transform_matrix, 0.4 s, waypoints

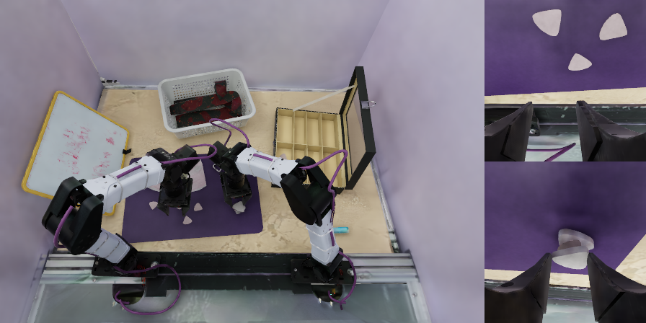R 216 -30 38, 0 -1 -100, 25 -97 0, 38. L 162 164 77, -1 1 -100, 2 -100 -1, 44. Camera -158 -18 990, 49 -2 -87, 3 -100 4
right matrix: 0.969 0.247 -0.004 0.216 0.247 -0.969 -0.005 -0.030 -0.005 0.004 -1.000 0.038; gripper: 0.038
left matrix: 1.000 0.021 -0.014 0.162 0.021 -1.000 0.011 0.164 -0.014 -0.012 -1.000 0.077; gripper: 0.044

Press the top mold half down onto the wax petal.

right matrix: 0.966 0.257 -0.017 0.219 0.257 -0.966 -0.019 -0.031 -0.021 0.014 -1.000 0.040; gripper: 0.026
